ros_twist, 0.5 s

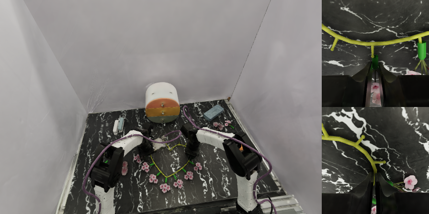R 318 -129 15, 12 -6 -99, -48 -87 -1, 5. L 345 145 26, 5 -16 -99, -98 -22 -1, 9. Camera -93 58 892, 69 -4 -72, -8 -100 -3

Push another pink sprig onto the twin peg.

right_twist: {linear: {x: 0.000, y: 0.000, z: 0.000}, angular: {x: 0.00, y: 0.00, z: 0.00}}
right_gripper: {position: 0.000}
left_twist: {linear: {x: 0.000, y: -0.001, z: 0.000}, angular: {x: -0.01, y: 0.00, z: 0.00}}
left_gripper: {position: 0.000}
